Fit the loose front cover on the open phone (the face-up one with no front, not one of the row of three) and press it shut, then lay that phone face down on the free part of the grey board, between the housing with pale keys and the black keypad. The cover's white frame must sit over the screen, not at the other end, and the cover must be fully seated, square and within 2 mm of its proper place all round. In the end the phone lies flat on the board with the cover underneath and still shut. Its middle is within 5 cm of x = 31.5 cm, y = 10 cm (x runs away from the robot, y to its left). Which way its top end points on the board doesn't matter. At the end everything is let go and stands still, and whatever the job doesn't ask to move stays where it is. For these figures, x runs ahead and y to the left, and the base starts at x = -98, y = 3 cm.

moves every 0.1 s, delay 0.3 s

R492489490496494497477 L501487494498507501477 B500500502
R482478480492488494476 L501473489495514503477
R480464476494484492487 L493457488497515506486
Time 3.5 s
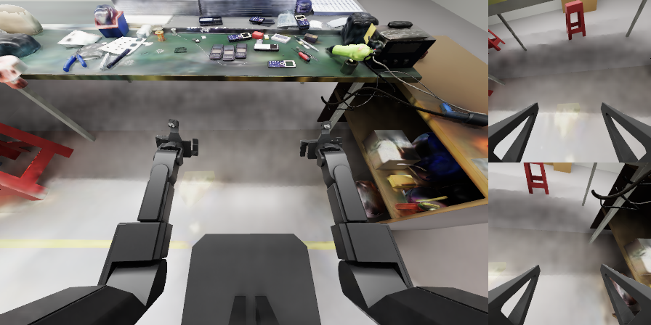C560 R573628350509554584599486498099e579605232 L436626351490551585599516501099e430604233

R479463476495484492500 L492456487498515507500
R478465475494484493500 L498460487497516506500
R476466475493484494500 L498461486497517505500
R478465475494484493500 L496459488497516506500
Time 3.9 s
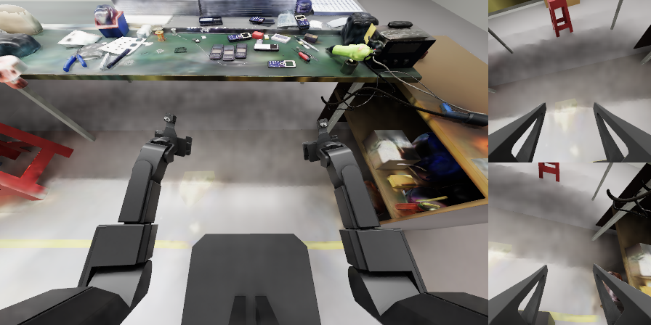C560 R567623343501564577596479516075e584603230 L438617348505558581597516482075e422601232

R477465476494484493500 L495458489497515506500
R477465476494484493500 L496454492499516505500
R477463479495484493500 L495456492499516506500
R478462480495484493500 L494459491498515507500
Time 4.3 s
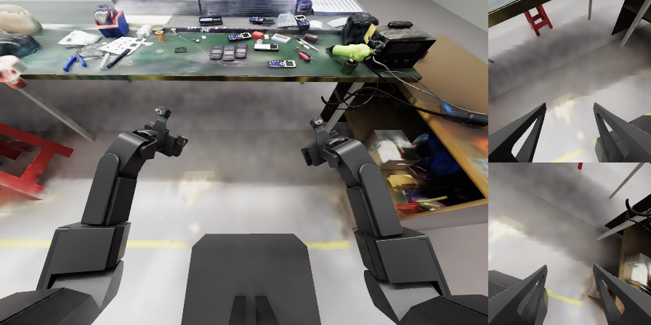C560 R559613331492575566588474540075e592600231 L440606340522566571589517457075e409594233

R477464478494483493500e531476534 L496459490497515506500
R477465479495483493500e570437559 L499461489497516506500
R482467476494482490500 L498462489497516506500
R486469474494481487500 L498463489496516506500e461447517
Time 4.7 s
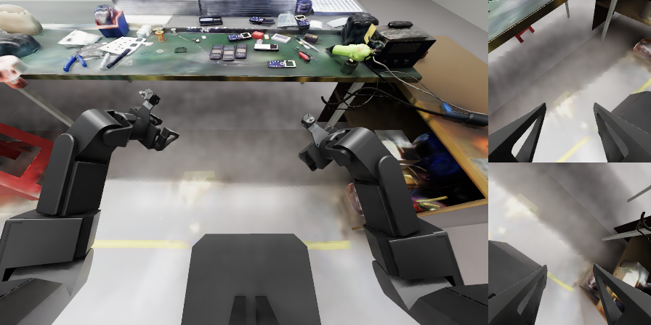C560 R550602321486584552574474562075e599594239 L440592335535571561576516437075e397585238

R478469472493481490500e526406575 L497464489496516507500e460440517
R474471470492480492500e505414568 L494466487496516509500
R480470473494481490500 L498466488496516506500
R482472473493483491500 L500468489495515505500e481450516
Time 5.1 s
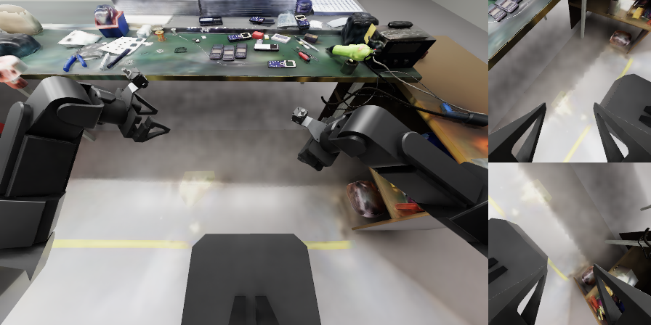C560 R543590312485591538558477578075e621565264 L442578329546576545557513419075e386570244

R478473471492482492500 L495468491496514506500e481444515
R475471473493481493500e469438541 L488468490495513508500
R476471473493482493500e465440536 L493470491494513506500
R479472476494483493500 L496473492495513505500
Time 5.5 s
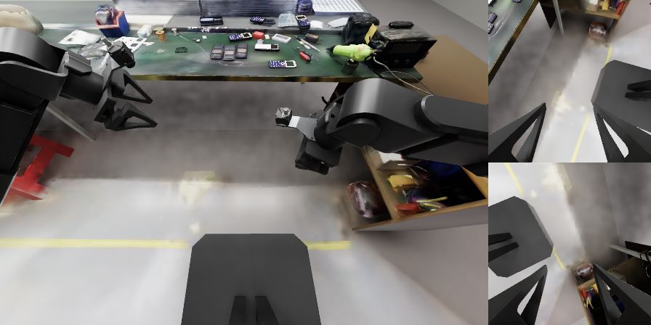C560 R535579302488597522536484592075e619535286 L444564322552581527533510406075e377552252

R479475476493483493500 L492472493496512505500
R480478478493486494500e466460519 L490475494496509505500
R482477484496487495500e467458515 L492478495496508505500
R490486491499492497500 L493489498497504504500e499465502
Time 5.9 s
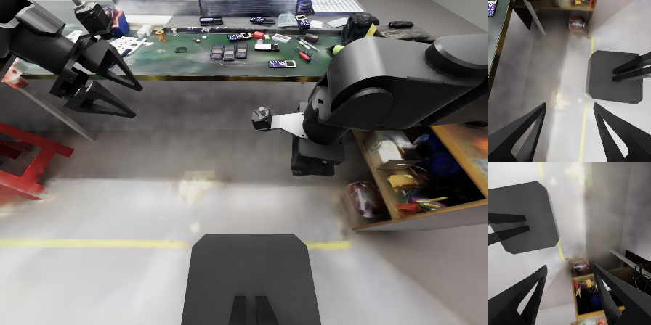C560 R526568291494600507513494599075e607514298 L445551316552585509509505401075e374534258

R496497499 L491497503499498503500e499482498
L491503502499497502500
L492503502499497502500
L493502503
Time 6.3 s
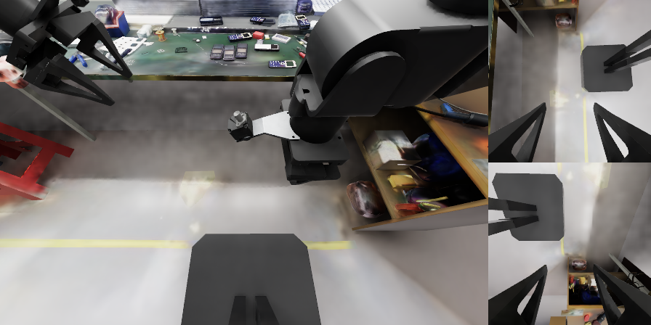C560 R521561285499600501498499600075e598503303 L444543314549587500497501400075e373518260

L494502502
L495501502
L497500501
hold
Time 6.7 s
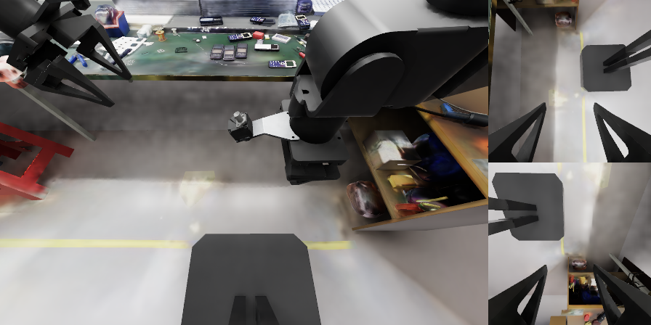C560 R521561285499600501498499600075e598503303 L444544314548588499498500400075e373517260

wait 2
B505499500
B510499500
B515498500
B519497500
B521497500
B521497500
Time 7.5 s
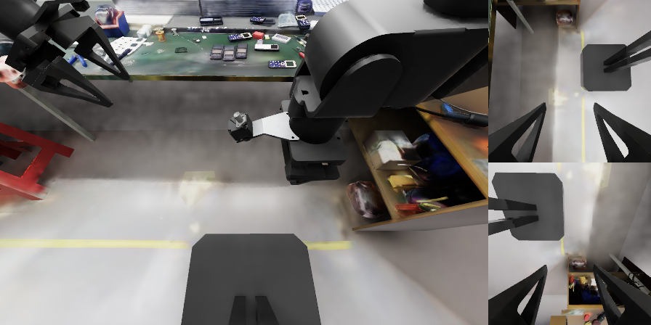C560 R521562285499600501498499600075e598503303 L442544314548588500499500400075e372517260

B521496500
B521496500
B521496500
B521496500
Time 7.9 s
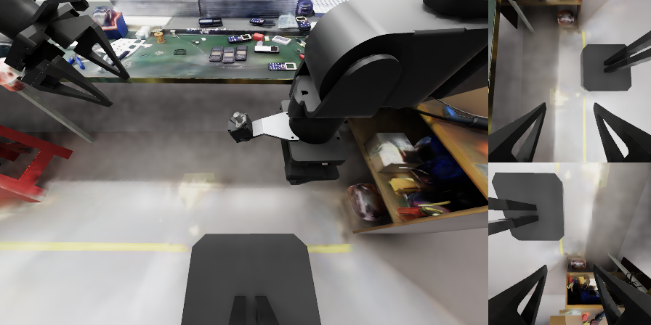C560 R521562285499600501498499600075e598503303 L442544314548588500499500400075e372517259

B520496500
B520497500
B520497500
B521497500
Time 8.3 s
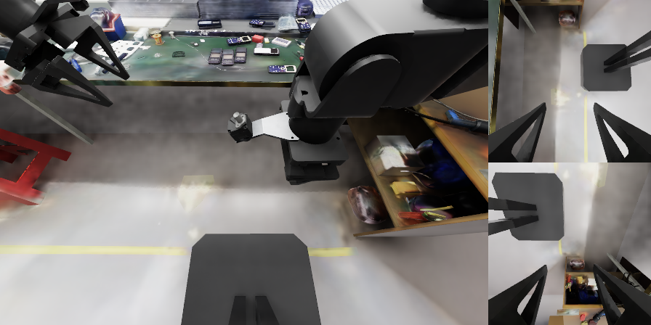C560 R521562285499600501498499600075e598503303 L442544314548588500499500400075e372517259

B521496500
B521496500
B521496500
B521496500
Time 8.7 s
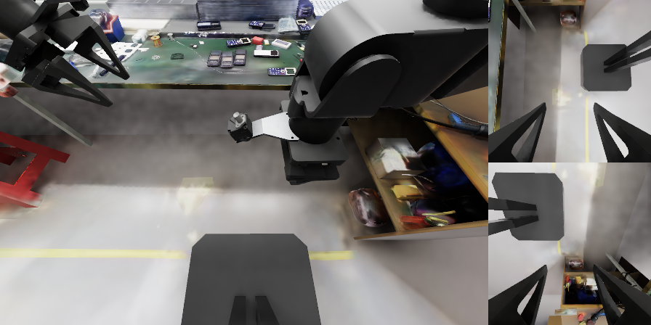C560 R521562285499600501498499600075e598503303 L442544314548588500499500400075e372517259

B521496500
B521496500
B521496500
B521496500
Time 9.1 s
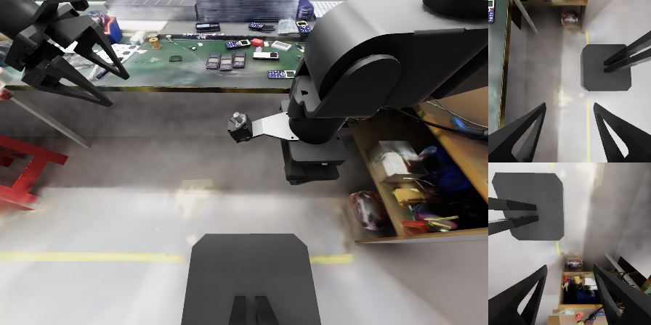C560 R521562285499600501498499600075e598503303 L442544314548588500499500400075e372517259

B521496500
B521497500
B521497500
B520497500
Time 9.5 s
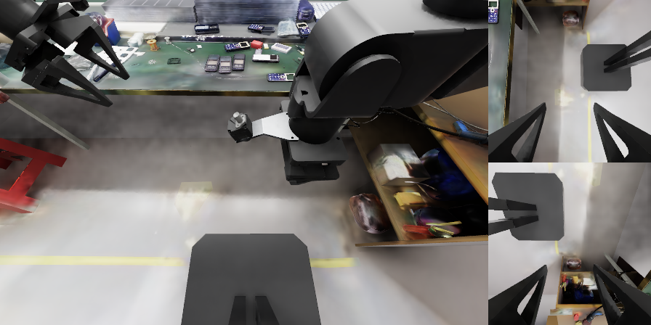C560 R521562285499600501498499600075e598503303 L442544314548588500499500400075e372517259

B520496500
B520496500
B520496500
B521496500
